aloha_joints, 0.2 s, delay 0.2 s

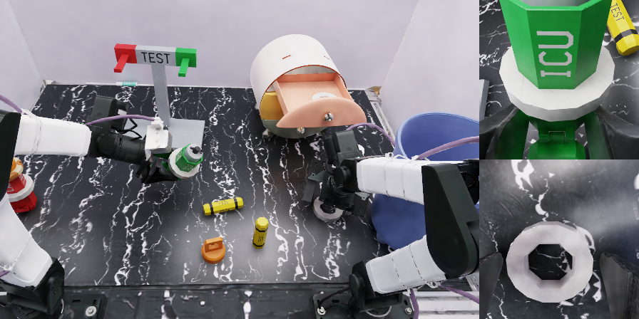R joints 11 74 30 -17 15 24, 259 -287 19, 52 -17 -84, -30 -95 1, 86. L joints -15 91 46 -6 57 63, 304 95 90, 11 -90 -41, -96 1 -29, 46. Camera -254 -10 708, 69 -6 -72, -2 -100 6
[-0.268, 1.586, 0.795, -0.099, 0.998, 1.104, 0.52, 0.191, 1.287, 0.520, -0.296, 0.254, 0.419, 0.98]

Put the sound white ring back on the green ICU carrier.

[-0.268, 1.586, 0.795, -0.099, 0.998, 1.104, 0.40, 0.191, 1.287, 0.520, -0.295, 0.254, 0.419, 0.53]
